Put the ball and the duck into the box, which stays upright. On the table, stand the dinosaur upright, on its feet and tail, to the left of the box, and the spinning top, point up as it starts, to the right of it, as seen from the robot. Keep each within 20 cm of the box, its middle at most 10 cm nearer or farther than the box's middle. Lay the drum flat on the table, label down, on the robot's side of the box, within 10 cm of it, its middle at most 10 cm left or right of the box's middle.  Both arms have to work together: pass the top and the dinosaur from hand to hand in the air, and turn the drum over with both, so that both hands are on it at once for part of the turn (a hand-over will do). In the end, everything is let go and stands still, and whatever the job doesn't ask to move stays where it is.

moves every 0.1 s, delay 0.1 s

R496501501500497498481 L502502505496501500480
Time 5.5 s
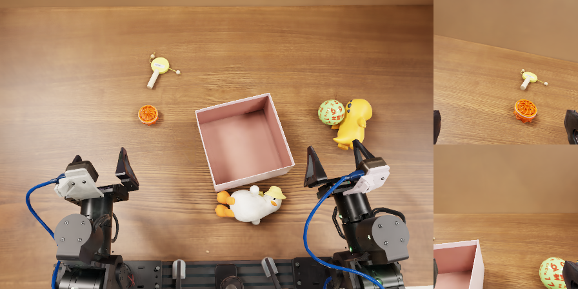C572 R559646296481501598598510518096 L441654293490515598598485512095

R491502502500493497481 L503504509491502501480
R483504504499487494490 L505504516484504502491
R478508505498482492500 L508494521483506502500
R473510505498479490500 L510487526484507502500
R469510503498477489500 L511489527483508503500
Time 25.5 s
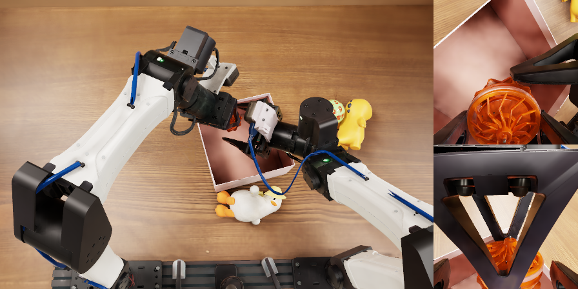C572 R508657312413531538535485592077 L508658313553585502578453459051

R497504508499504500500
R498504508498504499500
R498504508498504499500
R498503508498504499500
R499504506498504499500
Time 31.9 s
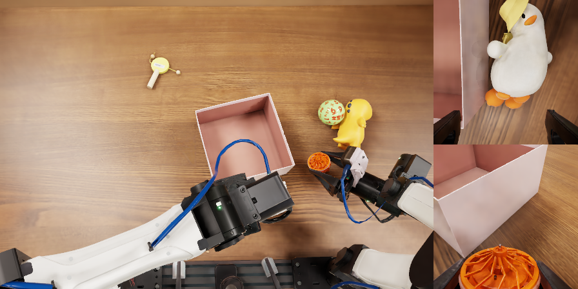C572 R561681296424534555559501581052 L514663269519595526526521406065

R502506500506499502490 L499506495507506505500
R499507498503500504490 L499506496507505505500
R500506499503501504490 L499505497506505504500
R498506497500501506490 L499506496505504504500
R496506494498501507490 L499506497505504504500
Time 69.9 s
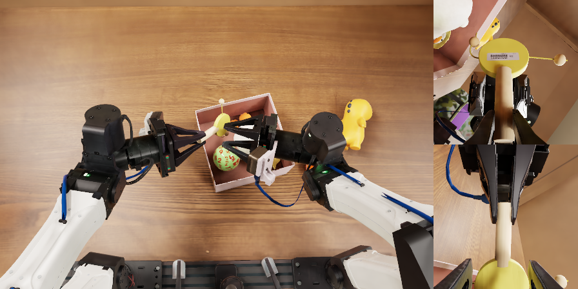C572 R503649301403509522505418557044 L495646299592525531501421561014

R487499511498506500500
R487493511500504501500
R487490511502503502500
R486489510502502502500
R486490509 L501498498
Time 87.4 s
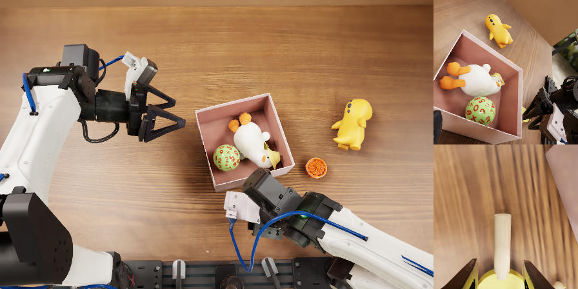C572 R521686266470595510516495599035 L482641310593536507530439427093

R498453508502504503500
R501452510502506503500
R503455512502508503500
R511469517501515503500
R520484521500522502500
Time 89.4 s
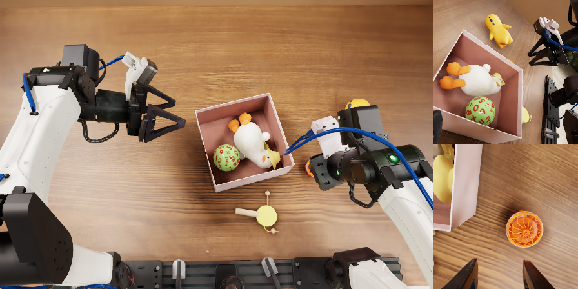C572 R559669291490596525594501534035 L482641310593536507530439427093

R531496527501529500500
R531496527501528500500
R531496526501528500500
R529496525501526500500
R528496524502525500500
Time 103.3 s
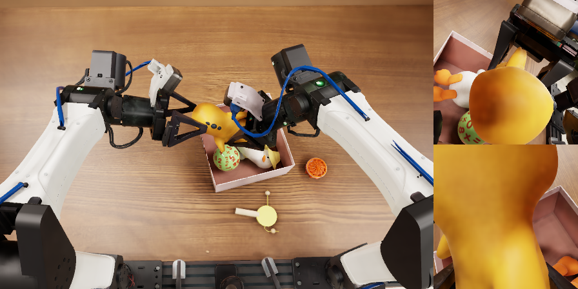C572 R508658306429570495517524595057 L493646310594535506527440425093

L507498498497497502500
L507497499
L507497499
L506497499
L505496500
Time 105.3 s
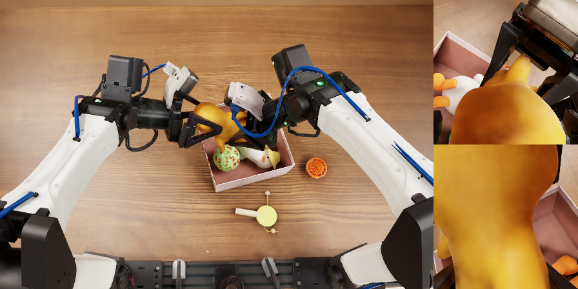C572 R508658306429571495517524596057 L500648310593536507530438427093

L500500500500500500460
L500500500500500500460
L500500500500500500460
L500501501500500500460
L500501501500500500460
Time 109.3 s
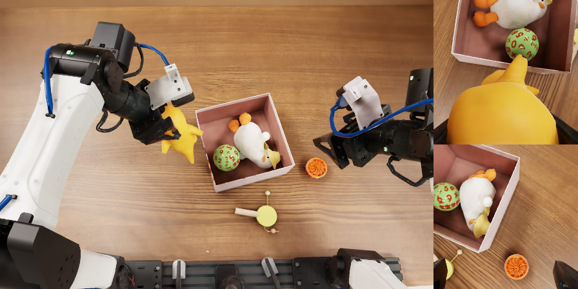C572 R557641301461583540580509559082 L478651307548588501537481409058

R531503499497517493500 L487527493506506515490
R530503499497516494500 L489523493505505512490
R528502500498515494500 L491519494505503508490
R527502500498514495500 L493516495504503506490
R521502500498511496500 L495507494503502504490
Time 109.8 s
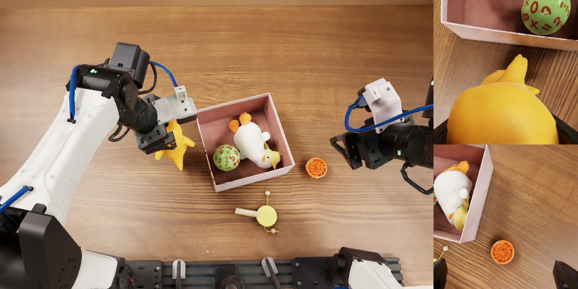C572 R565640300472585545589506546082 L475664306534594502534490406058

R519502500498510496500 L497505495503502503490
R518502500498510496500 L498506496503502502490
R517502500498509496500 L499505495502502502490
R516502500498509496500 L499504495502502502490
R516502500498509496500 L499504497502502501490
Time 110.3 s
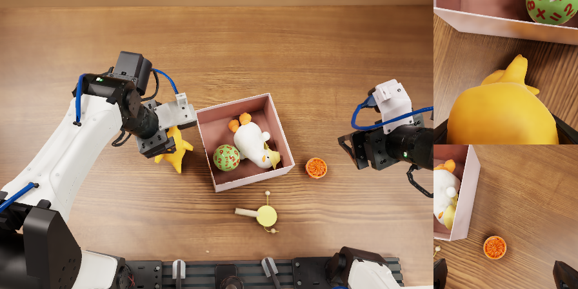C572 R569640299477585547592503540082 L474669306533594503534491406058

R516502501498508497500 L498503496
R515502501498508497500 L498503496
R514502501498508497500 L498503496
R514501501498508497500 L498504496
R515501501498508497500 L498504496
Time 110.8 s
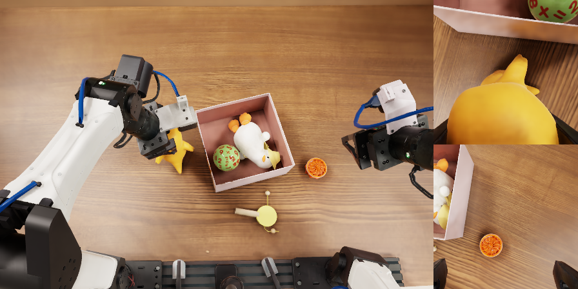C572 R571640299479586547593502536082 L474671306533594504533492406058

R513500501498507497500 L498503496
R512500501499506497500 L498502496
R511500502499505497500 L498501496
R511499502499505497500 L498501496
R510500503499505498500 L498501496
R510500503499505498500 L498501496
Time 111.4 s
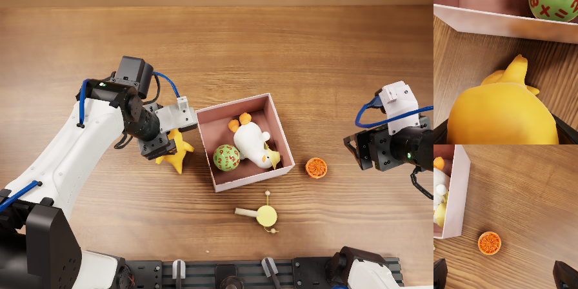C572 R572640299481586547594502534082 L474672306533594504533493406058

R508499503500504498500 L498501497
R506499503500503498500 L498501497
R504499503 L499501497
R502499503 L499501498
R501500502 L499501498
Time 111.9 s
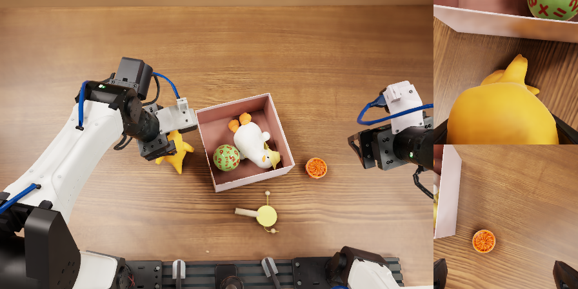C572 R574640299485587547595500531082 L474672305533594505532494405058

L499501498
hold
hold
hold
L500501500500499501535
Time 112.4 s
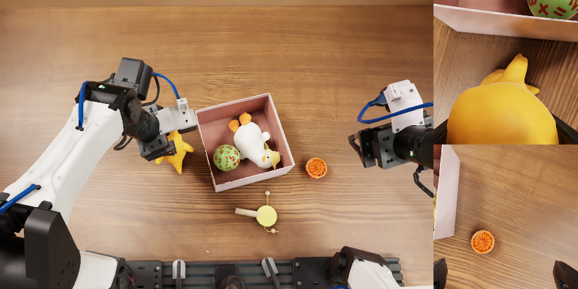C572 R575640299485587547595500530082 L474672305533594505532494405058

L500500500500499501535
L500500500500499500526
L502496503
L502496503
L502496503
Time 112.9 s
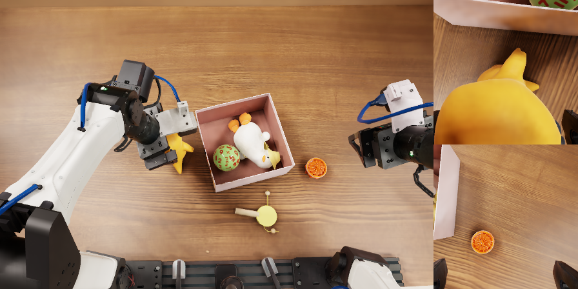C572 R575640299485587547595500530082 L473673304530595504532494405091

L500484506503499498500
L497472509505499497500
L494461510506499497500
L492455511506499497500
L491451509505500498500
L492448507504501498500
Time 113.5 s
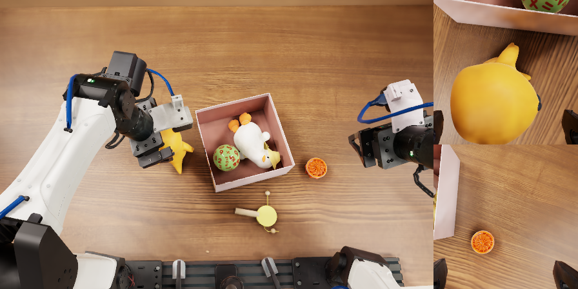C572 R575640299485587547595500530082 L472666303530595503533492406091

L495446507505502498500
L498445507505502498500
L500462508505502498500
L500480510505501498500
L500494507503501498500
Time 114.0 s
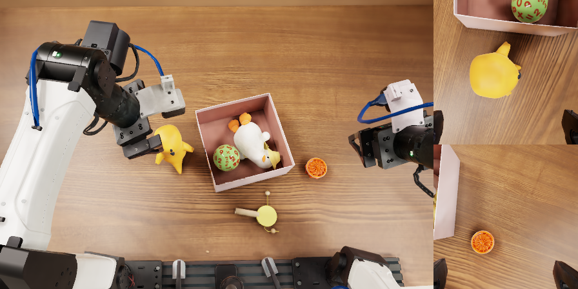C572 R575640299485587547595500530082 L470646303530595503532493406091

L500496506
L500496506
L499496505
L499496505
L500498504
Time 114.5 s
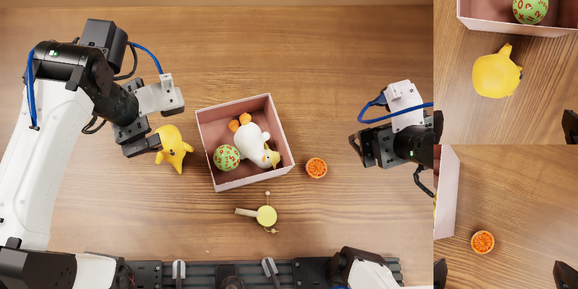C572 R575640299485587547595500530082 L470645303531595504532493406091

L501499502
L500500501
hold
hold
L500502501
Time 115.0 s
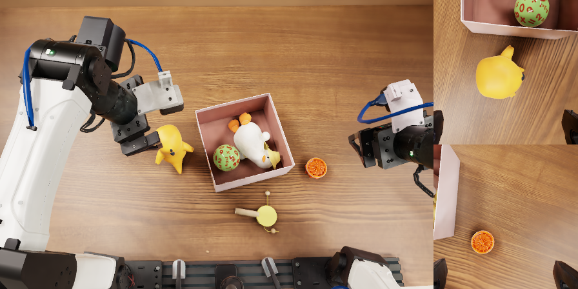C572 R575640299485587547595500530082 L470644304532595505531494405091

hold
hold
hold
hold
hold
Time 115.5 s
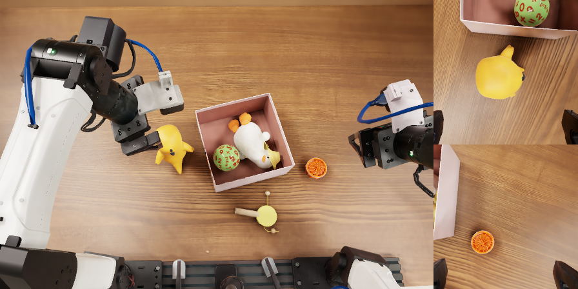C572 R575640299485587547595500530082 L470645304532595504531494405091

hold
hold
hold
hold
hold
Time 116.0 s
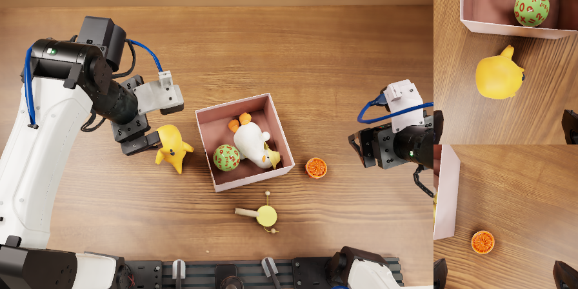C572 R575640299485587547595500530082 L470645304532595504531494405091

hold
hold
hold
hold
hold
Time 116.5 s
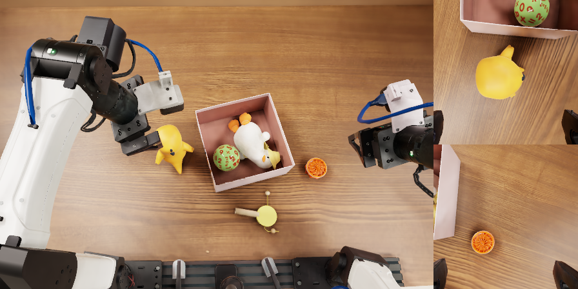C572 R575640299485587547595500530082 L470645304532595504531494405091

done
